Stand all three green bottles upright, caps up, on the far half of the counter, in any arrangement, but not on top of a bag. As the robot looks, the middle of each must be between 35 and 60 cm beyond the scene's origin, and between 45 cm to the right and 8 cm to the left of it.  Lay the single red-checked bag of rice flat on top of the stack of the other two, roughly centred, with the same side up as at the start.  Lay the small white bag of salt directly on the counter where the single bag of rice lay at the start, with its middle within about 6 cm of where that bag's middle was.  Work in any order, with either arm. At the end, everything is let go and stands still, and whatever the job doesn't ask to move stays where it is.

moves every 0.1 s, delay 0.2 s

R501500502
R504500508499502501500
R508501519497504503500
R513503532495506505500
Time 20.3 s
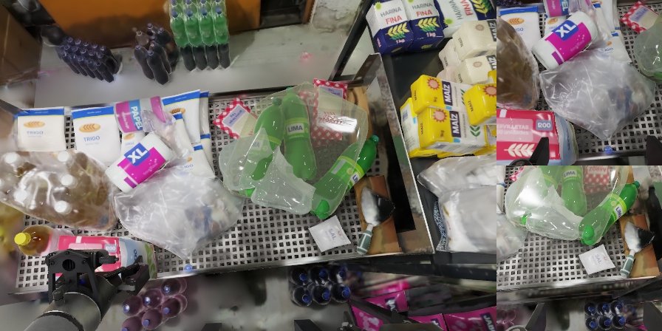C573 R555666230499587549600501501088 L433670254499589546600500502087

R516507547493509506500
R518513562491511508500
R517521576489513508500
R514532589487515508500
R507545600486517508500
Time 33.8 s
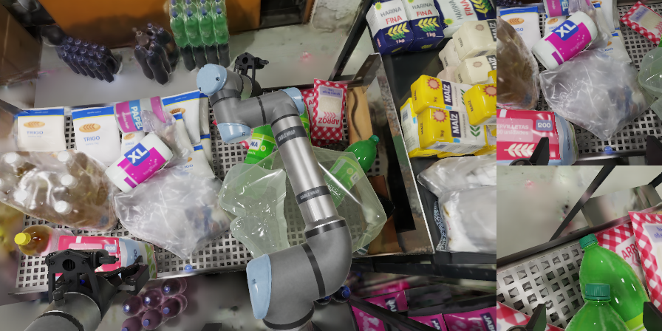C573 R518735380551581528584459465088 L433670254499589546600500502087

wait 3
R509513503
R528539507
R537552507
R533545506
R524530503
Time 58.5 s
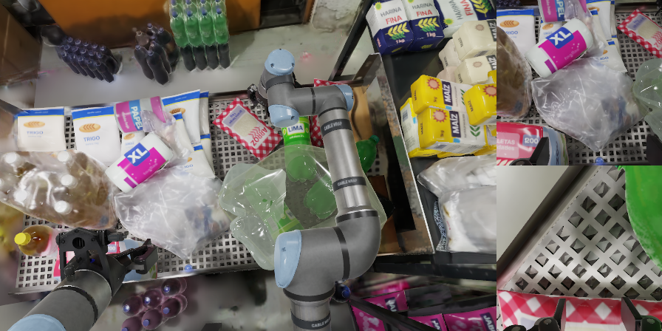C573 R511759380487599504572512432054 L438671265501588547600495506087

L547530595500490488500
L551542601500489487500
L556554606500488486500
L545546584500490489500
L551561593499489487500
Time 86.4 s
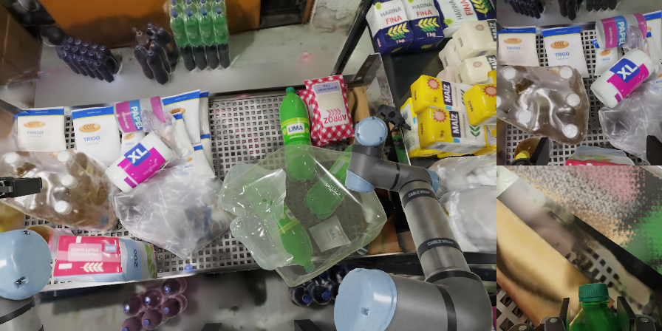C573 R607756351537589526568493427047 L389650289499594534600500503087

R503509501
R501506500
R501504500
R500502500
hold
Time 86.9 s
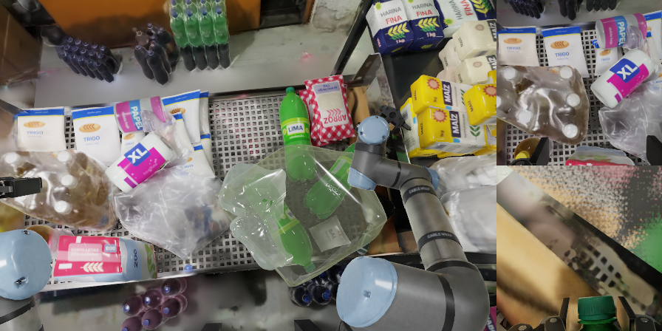C573 R609761352536590525568493427047 L389650289499594534600500503087

hold
R499499500500500500460
R499499500500500500460
R499499500500500500460
hold
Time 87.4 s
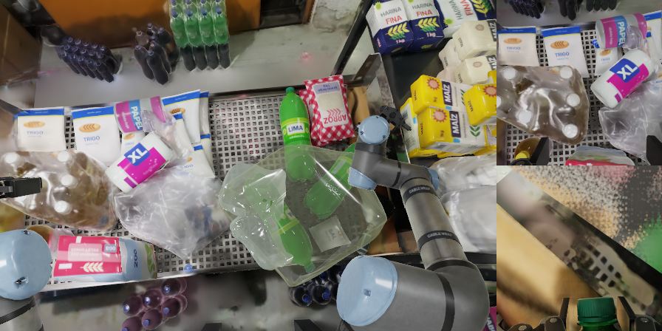C573 R609762352536590524568493427047 L389650289499594534600500503087

R499499500500500500461
R499498500501500500467
R500492501502500498467
R501486502504500496468
R502480503506500495490
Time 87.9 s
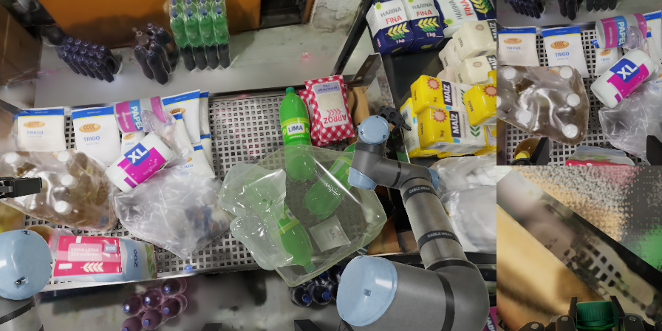C573 R609762352535590524568493427033 L389650289499594535600500503087

R503475504507500494490
R504471505508500493490
R505470506508500493490
R505469506508500493490
R505469506508500493490
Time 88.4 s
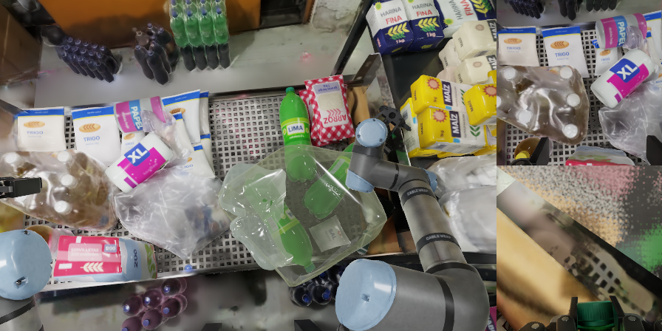C573 R609758352539588528568493427032 L389650289499594535600500503087

R505474505507500494490
R504480504505501496490
R503486503504501497490
R502489502503501498490
R502491502
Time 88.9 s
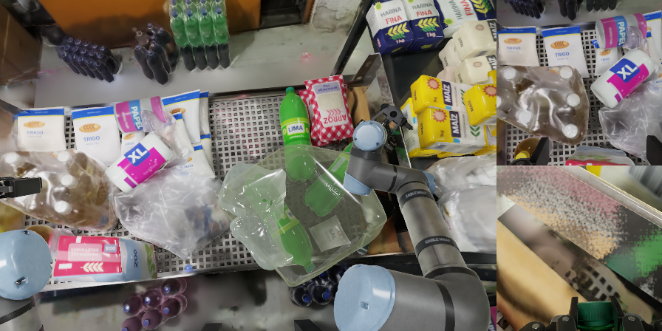C573 R610752354544583533567494426032 L389650289499594535600500503087

R502492502
R501493502
R501495501
R500497501
hold
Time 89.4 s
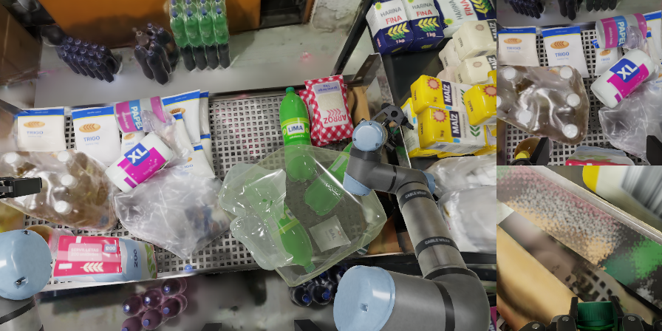C573 R611750354546582535567494426032 L389650289499594535600500503087

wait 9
R496492498501499499490
R485467493504497494490
R468429484509494488490
R449386469515492481490
R455399471514493484490
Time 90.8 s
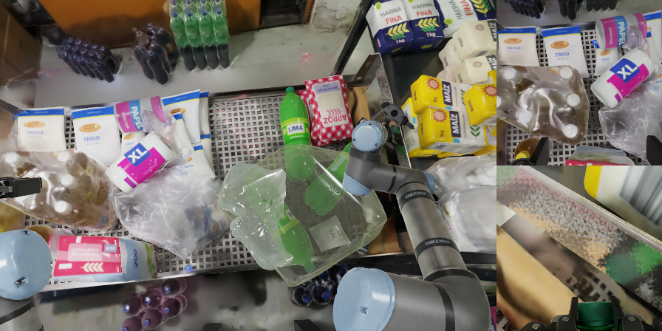C573 R609747354547581536567494426032 L389650289499594534600500503087

R444373453518492480490
R458403461514495485490
R448378439519495482490
R461406450515496486490
R452384425520496483490
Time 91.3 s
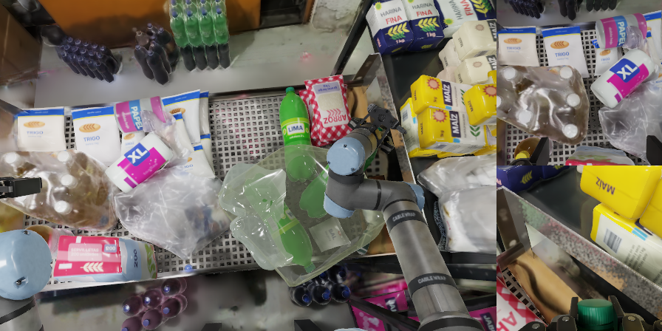C573 R595716344556565551572492431031 L389650289499594534600500503087

R465411439516497487490
R460394414520498486490
R471420432516499490490
R469408411520499489490
R472409399521500489490
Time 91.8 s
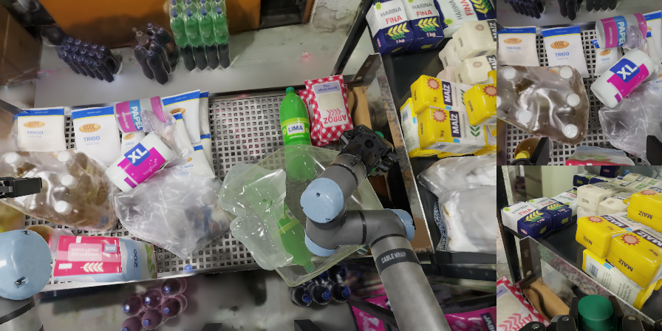C573 R581686325563546563573492432032 L389650289499594534600500503087

R479428416517500492490
R483436417516500493490
R490453433513501495490
R494467452509501497490
R497479469506501498490
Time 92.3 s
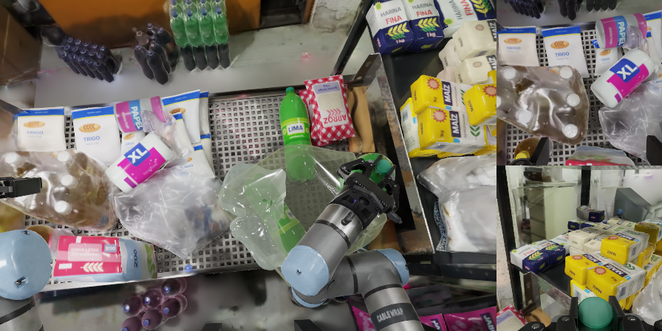C573 R573662300566527570573497432032 L389650289499594534600500503087

R500488483504501499490
R501493491
R501496495
R501497497
R501497498
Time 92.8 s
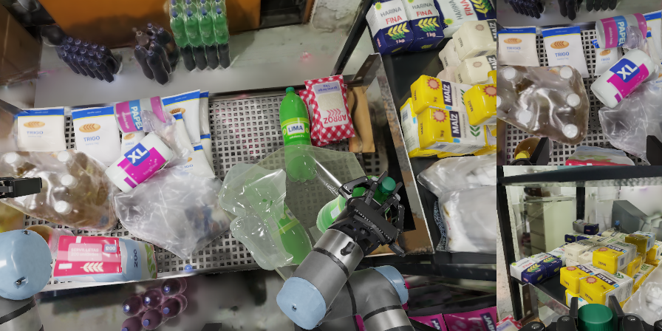C573 R572656291567522571573500432032 L389650289499594534600500503087

R500498499
hold
hold
R491499510499497500490
R466498536499489501490
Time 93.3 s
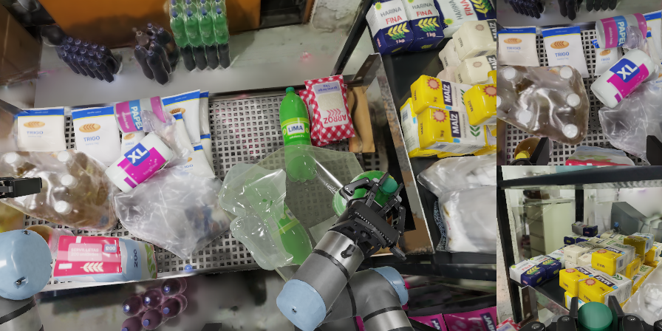C573 R572655290567521571573500431032 L389650289499594534600500503087

R427496571498477501490
R381496605498464502490
R393497591498468501490
R417498567499476501490
R393499573500471501490
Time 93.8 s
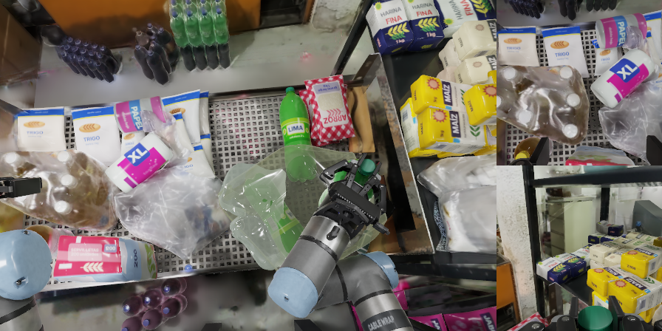C573 R558654305555522581582500443032 L389650289499594534600500503087

R362501581500464500490
R379501569500469500490
R407502550500476500490
R394504547501474500490
R387505543502472499490
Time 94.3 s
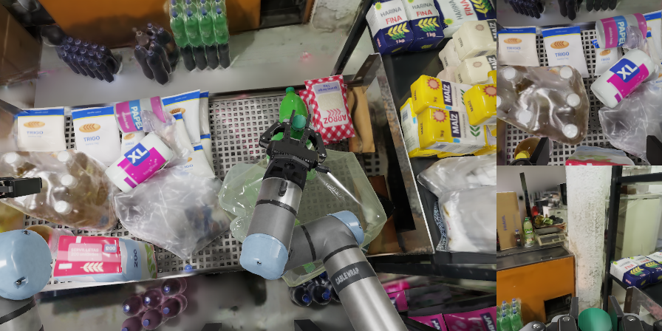C573 R524654328526523594596501473031 L389650289499594534600500503087

R393506538502474499490
R418505528502480499490
R447503517501487500490
R471502509501493500490
R486501505500496500490
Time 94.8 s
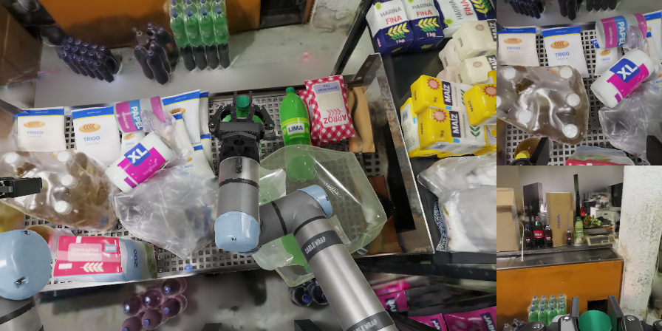C573 R495655341502521598600500498031 L389650289499594534600500503087

R493500502
R496500501
R498500501
hold
hold
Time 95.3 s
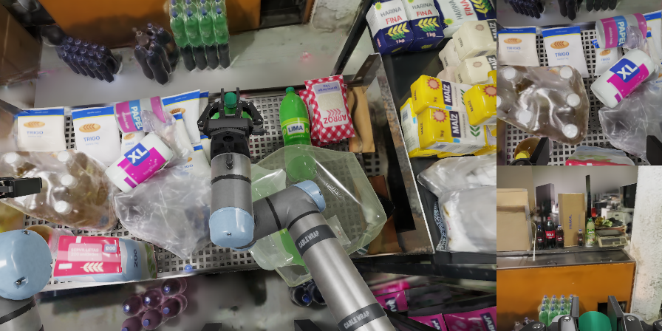C573 R490655342498521598600500502030 L389650289499594534600500503087

hold
R501519502
R500558503
R501596501
R502606499
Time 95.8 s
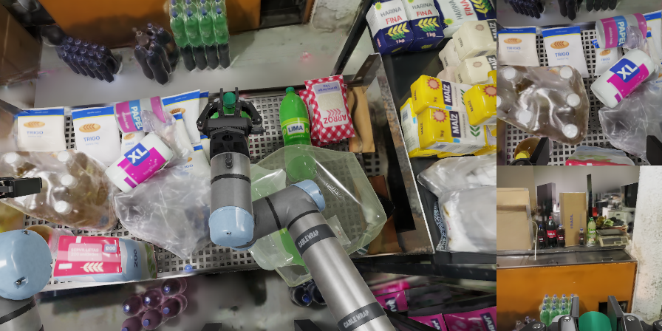C573 R489657342497521598600500503030 L389650289499594534600500503087

R502585497
R503556497
R503530497
R502514498
R502506499
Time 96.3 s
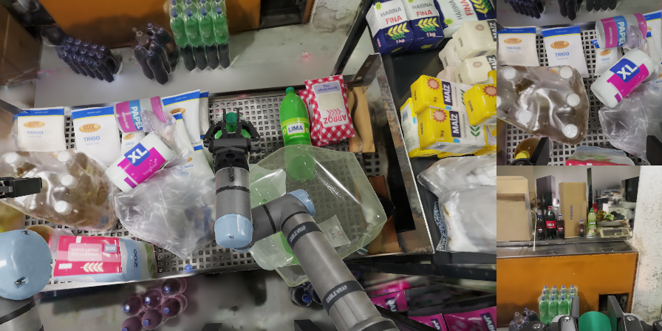C573 R489681343497521598600500503030 L389650289499594534600500503087

R502503499
R501503500
R501503500
R501503500
R500503500
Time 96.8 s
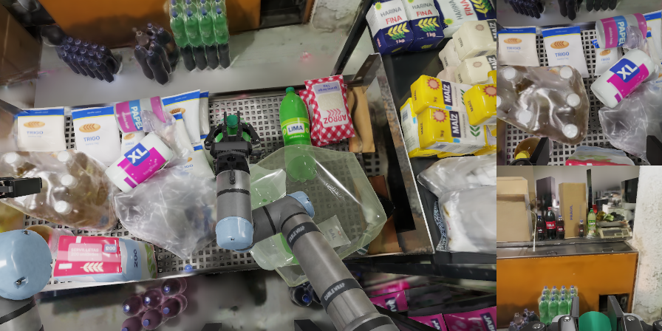C573 R489683342497520598600500503030 L389650289499594534600500503087

R500503500
R500503500
R500503500
R500503500
R500503500
R500509500
R500515500
R499516500
R499518501
R499520501
R499520501
R499520501
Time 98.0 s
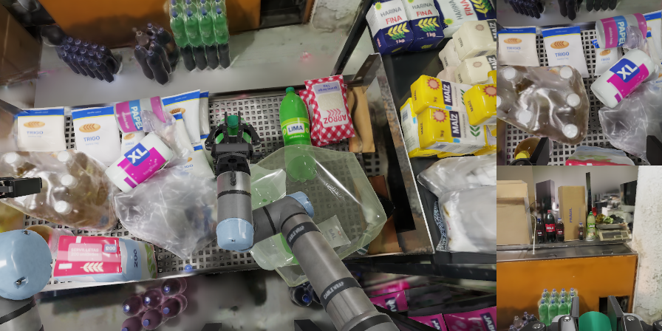C573 R490683342497519598600501503030 L389650289499594534600500503087

R499520500498500499540
R499520500498500499540
R500520499498500499540
R499519499498500499540
R499515495498500499540
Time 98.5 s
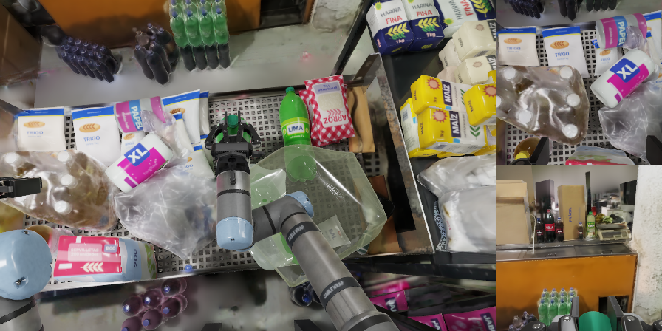C573 R490683342498519598600501502031 L389650289499594534600500503087

R499498490500500500540
R499492485500500500526
R499487482500500500517
R499484480501499500517
R499483479501499501508
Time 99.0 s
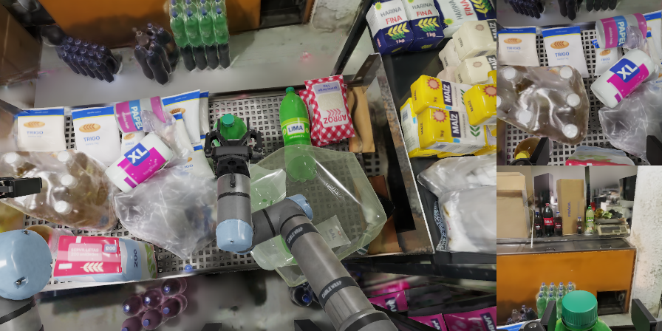C573 R490688341498522598600500502075 L389650289499594534600500503087

R499483478
R499482478
R499485483
R498489488
R498492493
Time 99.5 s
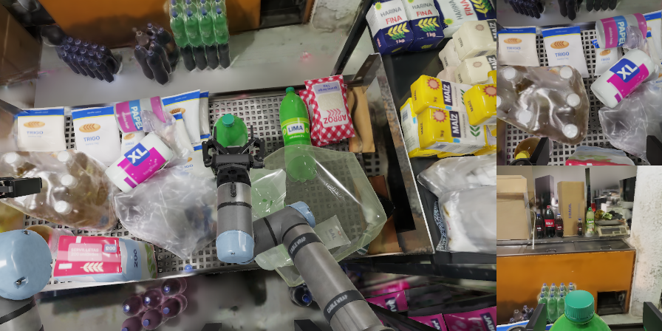C573 R490684335498521598600500502087 L389650289499594534600500503087

R498494496
R498496497
R498496498
R498497498
R499498499
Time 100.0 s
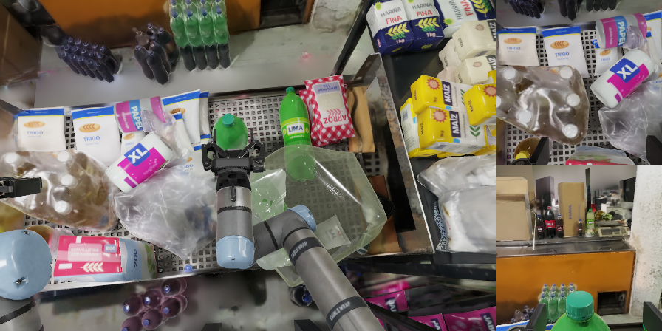C573 R490682333498521598600500502087 L389650289499594534600500503087

hold
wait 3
R503502500498501500500
R513507499494502502500
R527516497489505505500
R545527492482508509500
